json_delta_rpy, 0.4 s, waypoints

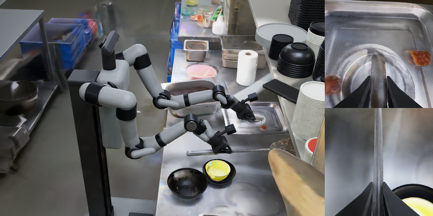R 590 -107 111, 73 16 -67, 21 -98 -1, 13. L 718 162 117, 78 9 -62, 11 -99 0, 21. Base. Camera 429 -1488 1276, -9 82 -56, 99 11 0

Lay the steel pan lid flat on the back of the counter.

{"right": {"position": {"x": 0.0, "y": 0.0, "z": 0.1}, "rotation": {"roll": 0.0, "pitch": -0.1, "yaw": 0.1}, "grip": 0.00}, "left": {"position": {"x": 3.9, "y": -4.4, "z": -52.0}, "rotation": {"roll": 0.3, "pitch": 0.7, "yaw": 0.7}, "grip": 0.00}, "base": {"forward": -0.1, "left": 0.1, "turn_left": 0.0}}
